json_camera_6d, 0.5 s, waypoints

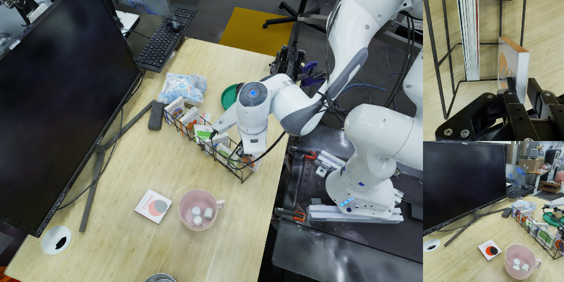R 139 36 995, 11 43 90, 69 -68 25, 22. Camera 972, 0 -52 -85
{"arm": {"position": [0.139, 0.036, 0.995], "rotation": [-0.715, -0.592, 0.372, 0.691, -0.680, 0.246], "gripper": 0.022}}

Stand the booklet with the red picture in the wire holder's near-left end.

{"arm": {"position": [0.132, 0.011, 0.946], "rotation": [-0.613, -0.684, 0.396, 0.786, -0.580, 0.216], "gripper": 0.022}}
